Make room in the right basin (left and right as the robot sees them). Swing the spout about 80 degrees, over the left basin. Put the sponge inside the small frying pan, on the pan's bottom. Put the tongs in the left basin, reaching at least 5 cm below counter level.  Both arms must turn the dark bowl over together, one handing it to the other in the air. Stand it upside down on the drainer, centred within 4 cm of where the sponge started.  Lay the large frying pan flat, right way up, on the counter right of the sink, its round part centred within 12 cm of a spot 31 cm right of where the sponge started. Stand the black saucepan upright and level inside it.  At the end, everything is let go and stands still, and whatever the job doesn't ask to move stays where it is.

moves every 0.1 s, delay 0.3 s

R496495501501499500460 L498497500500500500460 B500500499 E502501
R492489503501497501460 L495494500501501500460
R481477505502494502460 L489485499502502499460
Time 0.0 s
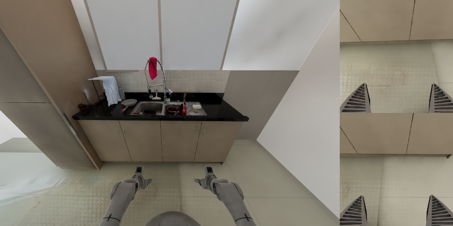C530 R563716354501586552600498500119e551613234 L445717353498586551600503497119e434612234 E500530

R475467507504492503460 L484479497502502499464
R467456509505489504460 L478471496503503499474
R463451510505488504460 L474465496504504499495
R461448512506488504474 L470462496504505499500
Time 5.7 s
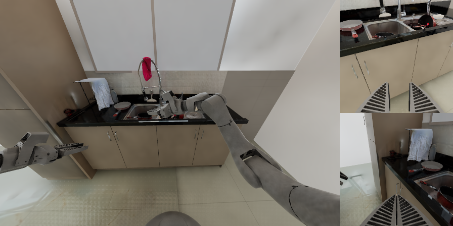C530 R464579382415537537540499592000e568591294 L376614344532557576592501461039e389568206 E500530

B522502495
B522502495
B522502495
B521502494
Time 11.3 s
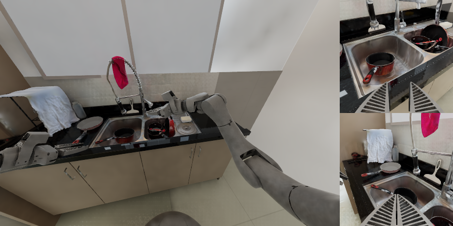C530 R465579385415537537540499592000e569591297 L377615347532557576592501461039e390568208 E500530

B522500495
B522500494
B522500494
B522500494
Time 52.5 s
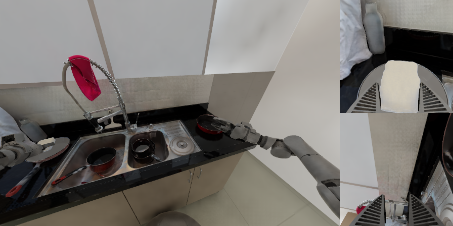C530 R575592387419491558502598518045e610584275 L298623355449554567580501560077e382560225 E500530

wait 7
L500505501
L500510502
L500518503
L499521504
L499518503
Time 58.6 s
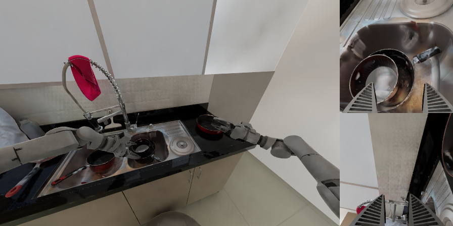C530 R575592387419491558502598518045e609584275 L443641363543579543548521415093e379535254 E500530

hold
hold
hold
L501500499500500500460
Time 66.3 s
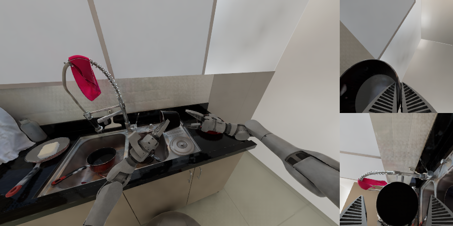C530 R523585385404491528496598517119e602580288 L498576365563456564547456423007e426605226 E500530

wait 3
R493500498499499501500
R487500496
R476501492
R469500490500499502500
R470501489e500508491
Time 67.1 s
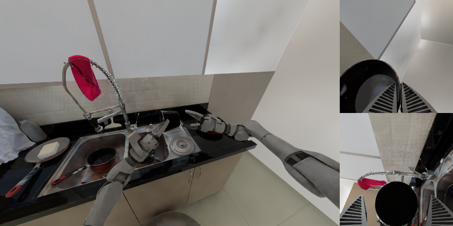C530 R522586384404491527495599516119e602581288 L498576365563456564547456423007e426605226 E500530

R475500491e503505491
R484500495
R487500495
R493500497
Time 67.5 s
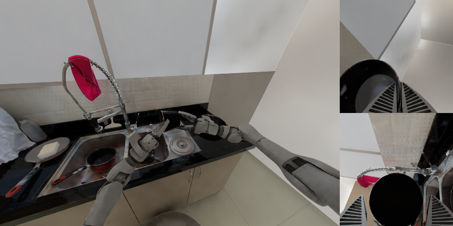C530 R510586380404489526493599516119e601585284 L498576365563456564547456423007e426605226 E500530

R498499500
R500497501
R500497501
R501498501
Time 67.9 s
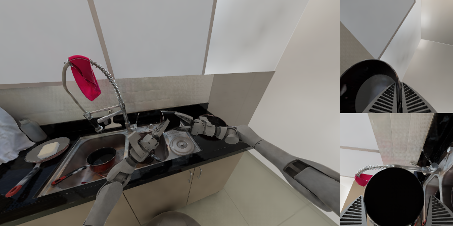C530 R506586379404490526494599516119e601586282 L498576365563456564547456423007e426605226 E500530

R501498502
R500498501
hold
R500499500500500500495
R500500500500500500495
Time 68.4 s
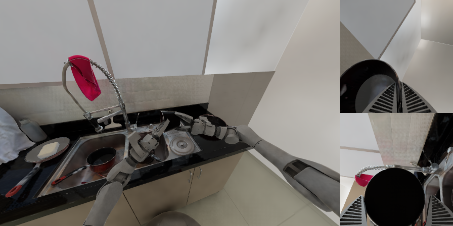C530 R506586379404490526494599516119e601586282 L498576365563456564547456423007e426605226 E500530

R500500500500500500490
R500500500500500500490
R500500500500500500490
R500501500500500500490
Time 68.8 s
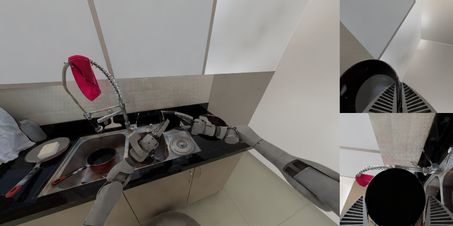C530 R506586379404489526493599516112e601586282 L498576365563456564547456423007e426605226 E500530

R500501500500500500495
R500501500500500500495
R500501500500500500495
R500501500500500500505
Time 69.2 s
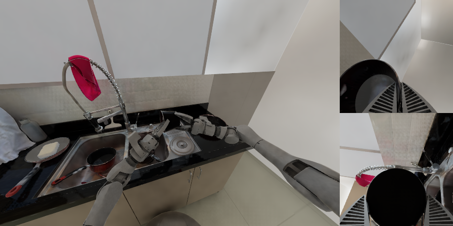C530 R506585379404489526493598516109e601586282 L498576365563456564547456423006e426605226 E500530

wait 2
L500499500501500500529
L500499500501500500529
L500501501500500500521
L501503501
L501502501
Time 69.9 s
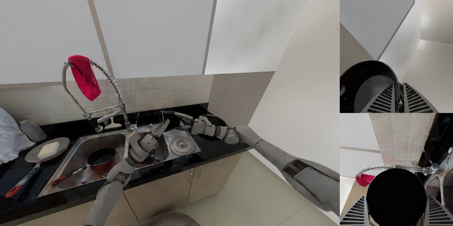C530 R506586379404489526493598516109e601586282 L498575364563455563547457423023e426605226 E500530

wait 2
L498502499
L497503497
L493506493
L490508489
R506499502 L485510485
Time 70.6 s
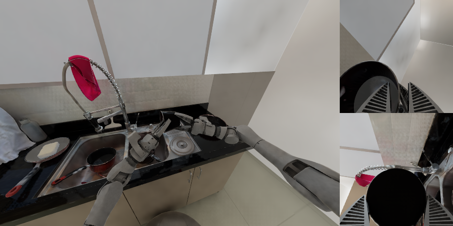C530 R506586379404489526493598516109e601586282 L498576365563455563547457423034e426605226 E500530

R512499504 L481513482
R517500507501499497500 L477515481499499500500
R520501510502499495500e508482515 L474515480
R515501516507498487500e509474521 L471512482500497500500
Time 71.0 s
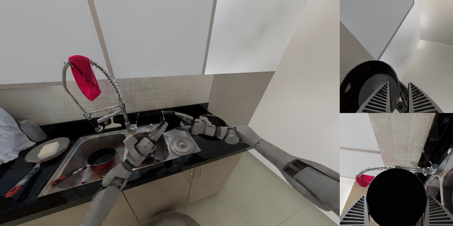C530 R507586379404489527493598516109e601586283 L494578361563455563547457423034e425604223 E500530

R511503522511498479500 L468509486500495500500
R508498525513497476500 L464505491499494500500
R506504524513496474500 L462503493499493500500
R506501525514496474500 L462500494500493500500
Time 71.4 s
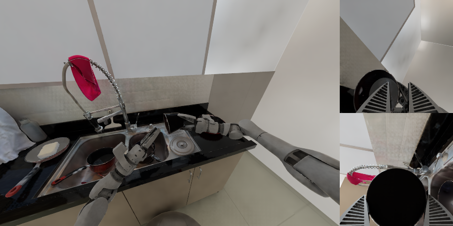C530 R512590382403498524503598519110e603580288 L484583354562455565548457424034e423601215 E500530

R504500525514496474500 L461499495501493500500
R503500524514496473500 L461500495501493500500
R503501523514495473500 L461501495500492500500
R503501523514495474500e492467520 L460501495500492500500
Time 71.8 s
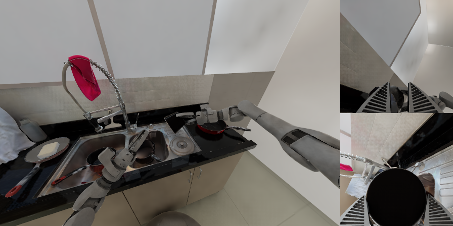C530 R516594393408534522540583538109e603566300 L466585351554456571556456430034e421597208 E500530

R502500524514496474500e491468518 L460500496500492500500
R504497528515496474500 L461501496500493500500
R503498526514495474500 L460501496500493500500
R502502523513496475500 L463500496500493500500
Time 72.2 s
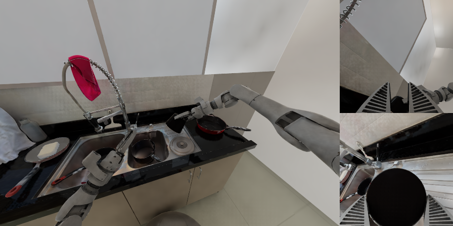C530 R518600402426562526564554554109e599555308 L450585350546456577564456436034e421595204 E500530

R501502522512496476500 L466500496500493500500e504498494
R499510516509497482500e486486509 L469501496500494500500
R497513513506498489500e492491505 L473501496500495499500
R498516513504499494500 L478500497500496499500
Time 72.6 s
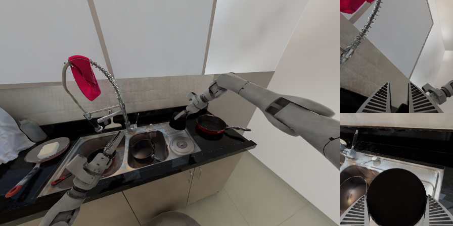C530 R520603412451580536575517564109e592547314 L434585349538456581570457443034e421593201 E500530

R497522512503500497500 L481500498500496500500
R497529509 L485500498
R497535506 L488499498500498500500
R498528504 L493499499
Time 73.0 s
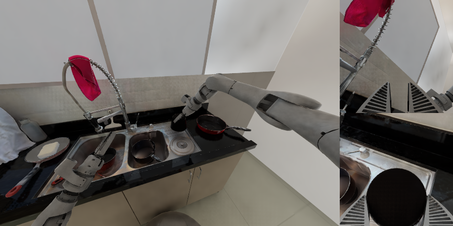C530 R519610416463583540574501567109e588545316 L424585348532456584573456448034e421593200 E500530

R498520501 L496500499
R499513501 L498499499
R500511500 L499498499
R501507500 L499498499
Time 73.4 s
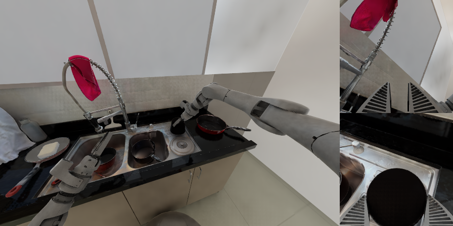C530 R518621419463583541574500567109e586550316 L420585348530456584575456450034e421593200 E500530

R502503501
R502501501
hold
hold
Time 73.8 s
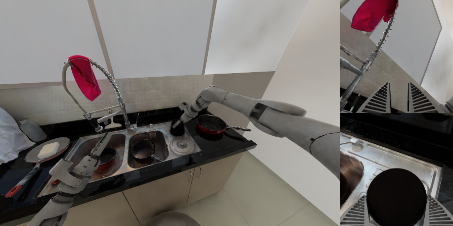C530 R518625419463583541574500567109e585552315 L420585348530456585575456450034e421593200 E500530

R501500501500500499514
R501500501500500499512
R501500500500500500508
hold
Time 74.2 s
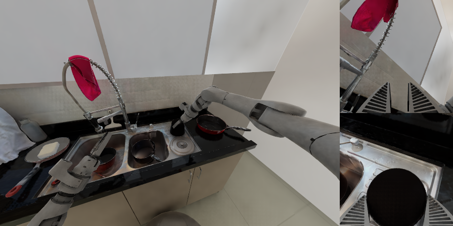C530 R518625419463583541574500567110e585552315 L420585348530456584575456450034e421593200 E500530

hold
hold
R500494499
R500488497
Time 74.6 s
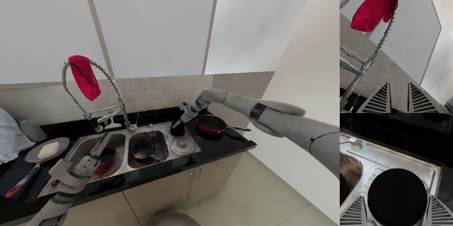C530 R518625419463583541574500567119e585552315 L420585348530456584575456450034e421593200 E500530

R500475494
R500467492
R492472489500502501500
R485481486499503502500
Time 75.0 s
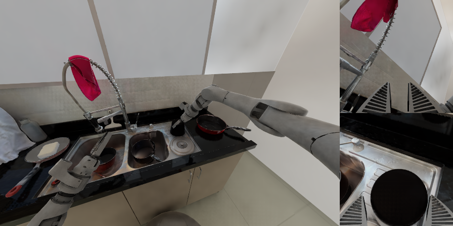C530 R518622418463584541574500567119e586551315 L420585348530456584575456450034e421593200 E500530

R470495475497505502500e494505500
R456501467496506503500e489512500
R450504465497507503500
R449508464497507504500
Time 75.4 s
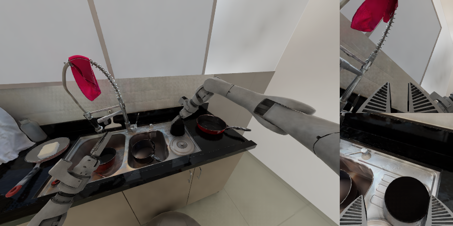C530 R513611413463583542577502564119e586549316 L420585348530456584575456450034e421593200 E500530

R450520463496506504500
R454527466496507504500e490522493
R461533469496506504500e494521492
R467533474497505504500
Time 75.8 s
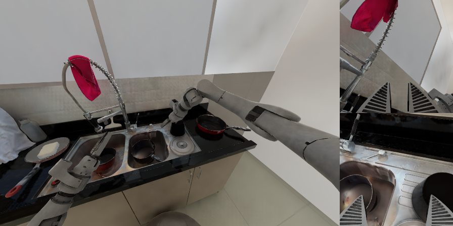C530 R494613399464583542583508556119e581557315 L420585348530456584575456450034e421593200 E500530

R474531478497504503500
R478528481497504502500
R486518488498503502500e500504498
R491512491e504497501
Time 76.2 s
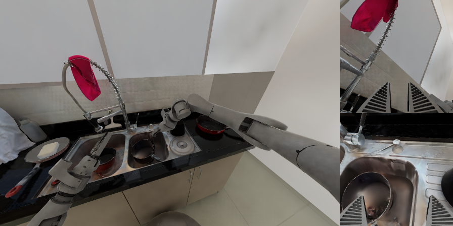C530 R479625389463583541586515548119e578565312 L420585348530456584575456450034e421593200 E500530

R497500500
R499498501
hold
hold
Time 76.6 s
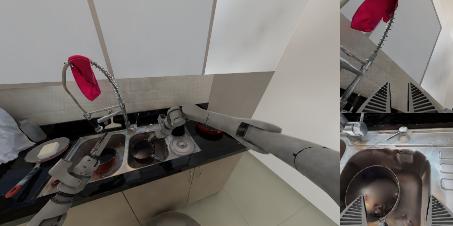C530 R474632384462583540587517546119e577568311 L420585348530456584575456450034e421593200 E500530

hold
R499501500500500500460
R499503500500500500460
R496515505500501500460
R493527509500501500460e492502501
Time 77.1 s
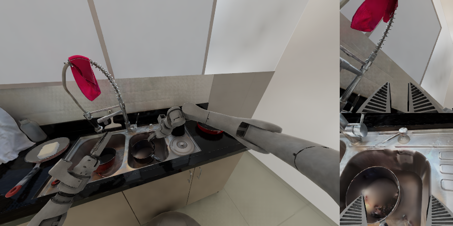C530 R474632384462583541587517545109e577568311 L420585348530456584575456450034e421593200 E500530

R489541510499500500465e485506499
R487542517501500500489
R487541513
R488537508
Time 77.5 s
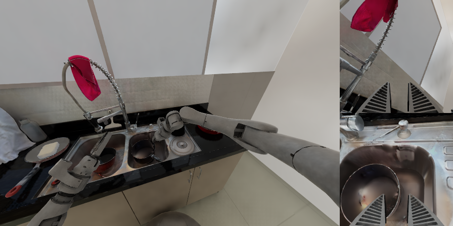C530 R472640386462583540588518545036e574569310 L420585348530456584575456450034e421593200 E500530

R488530509
R488527509
R490519506
R493513504
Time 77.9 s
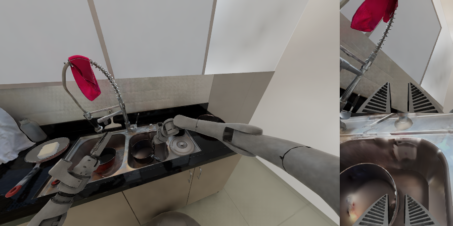C530 R468655392462583541588517545030e566572309 L420585348530456584575456450034e421593200 E500530

R497508501
R499504499
R500503499
R500503499
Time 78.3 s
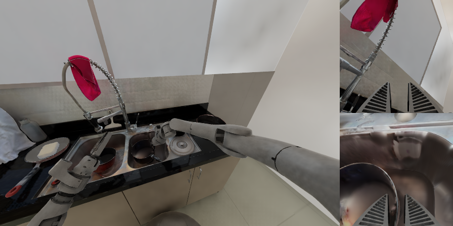C530 R465661395462583541588518545030e559573309 L420585348530456584575456450034e421593200 E500530

R500503499
R500502499
hold
hold
hold
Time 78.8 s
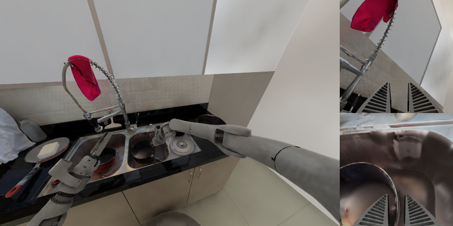C530 R464662395462583541588518545030e558573309 L420585348530456584575456450034e421593200 E500530

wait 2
R500500500500500500471
R500500500500500500471
R500500500500500500490
R499500500500500500494
R499500500500500500494
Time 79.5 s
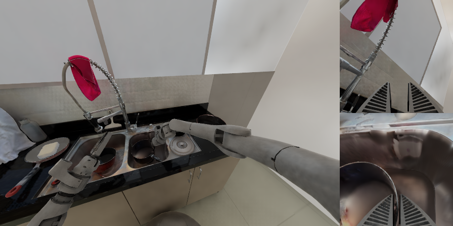C530 R464662395462583541588517545009e558573309 L420585348530456584575456450034e421593200 E500530

R500500500500500500494
hold
hold
hold
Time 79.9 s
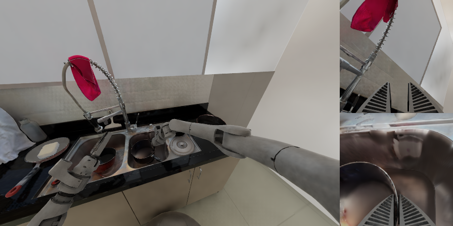C530 R464662395463583541588517545007e558573309 L420585348530456584575456450034e421593200 E500530

hold
R500494500
R500489500
R501474501
R501460504
R502451506
R502448506
R502447506
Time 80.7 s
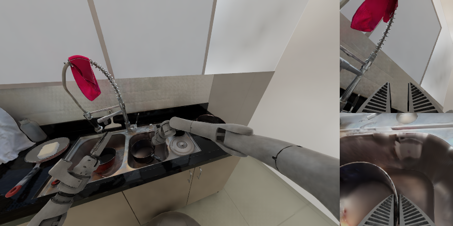C530 R465657394463584540588517545007e560571310 L420585348530456584575456450034e421593200 E500530

R502449505e501486507
R502457505e500488506
R501467501
R501476502
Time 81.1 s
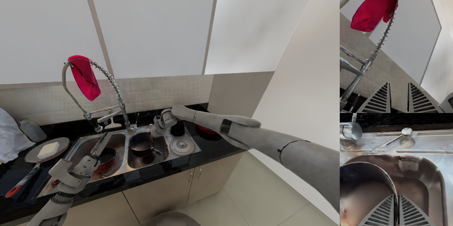C530 R466638395463584540588517545007e563565313 L420585348530456584575456450034e421593200 E500530

R500480504
R500489502
R500492502
R500494502
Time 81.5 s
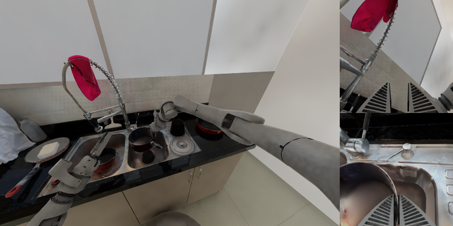C530 R466627395463584540588517545007e563562315 L420585348530456584575456450034e421593200 E500530

R499494502
R499494502
R499494502
R500497502
R500498501
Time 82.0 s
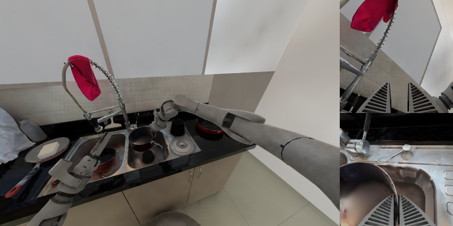C530 R466626395463584541588517545007e563561315 L420585348530456584575456450034e421593200 E500530

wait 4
R504495500
R508490500500501500494
R520478500501503499494
R529468499501504499494
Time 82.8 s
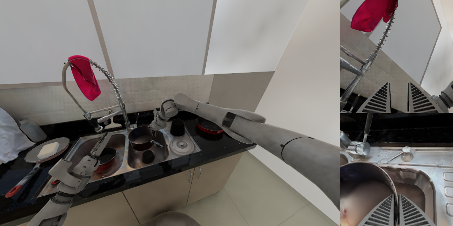C530 R466625396463583541588517545007e564560316 L420585348530456584575456450034e421593200 E500530

R538459500502505499494e536478505
R544454500502506498494e543467505
R551455507503507498494
R555461511503508499494
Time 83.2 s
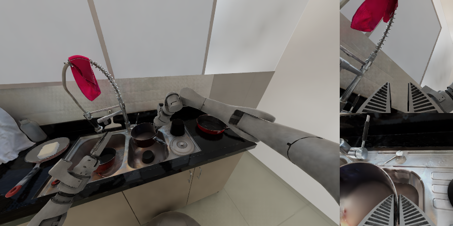C530 R474615394465584542589517542007e571557316 L420585348530456584575456450034e421593200 E500530

R561477514502509499494
R565485518502510499494
R568496517500510500494e539486483
R569500516500510500494e538488481
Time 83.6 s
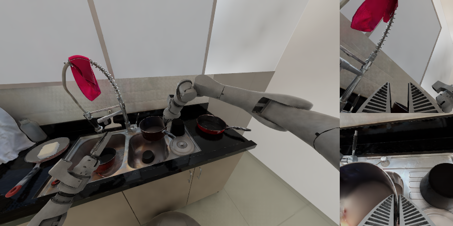C530 R494600395470583546593515534007e588546316 L420585348530456584575456450034e421593200 E500530

R569497518501510500494
R567499517500510500494
R568501516500510500494
R569500517500510500494e524491481
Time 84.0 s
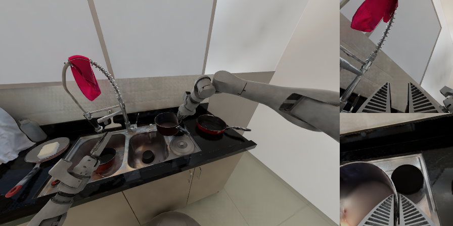C530 R520597401477583550597514521007e603540309 L420585348530456584575456450034e421593200 E500530

R569500516500510500494e521490482
R570497517501510499494
R569500518501509499494
R568505517500509499494
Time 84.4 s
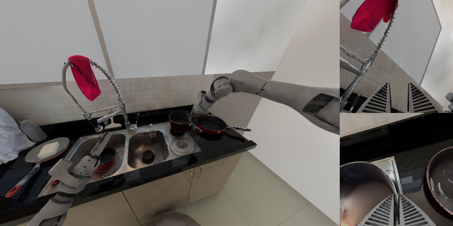C530 R546598407483583552599515508007e612539302 L420585348530456584575456450034e421593200 E500530

R567507517500509500494
R566508518500508500494
R567510518499508500494
R566510517499508500494
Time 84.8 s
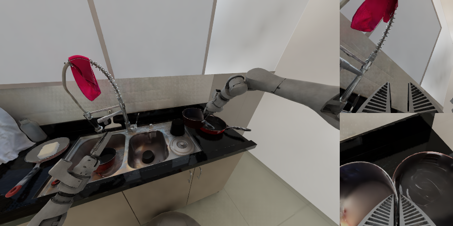C530 R573598415490583555599514496007e617537298 L420585348530456584575456450034e421593200 E500530

R560509517500508500494
R555509516500507500494
R540514511499505499494
R527519507499503499494
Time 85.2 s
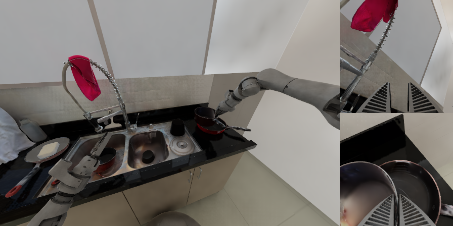C530 R600600422496583556598515485007e616537298 L420585348530456584575456450034e421593200 E500530

R512528504
R506536500
R502535499e498520498
R502530499e498519498
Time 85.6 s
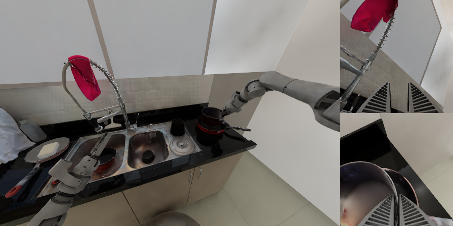C530 R615606427500583556597514479007e613538302 L420585348530456584575456450034e421593200 E500530

R499526497
R501519497
R500511500
R500510500
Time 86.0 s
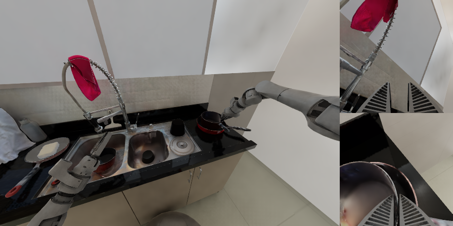C530 R615617427500583556597514479007e612543301 L420585348530456584575456450034e421593200 E500530

R501507500
R500505500
R501504500
R502504499
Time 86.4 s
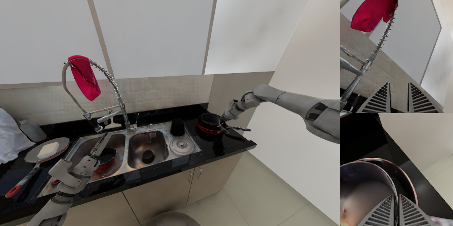C530 R615620427500583556597514479007e612545301 L420585348530456584575456450034e421593200 E500530

R502504499
R501504499
R501502499
hold
hold
